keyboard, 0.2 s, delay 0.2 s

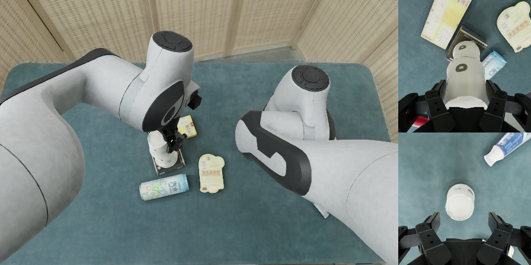R 212 745 265, 0 100 -1, 1 -1 -100, 72. L -90 685 234, -16 96 -22, 77 -2 -64, 60. Camera 870, 2 93 35, 100 -2 0

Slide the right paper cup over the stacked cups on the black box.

L> x1
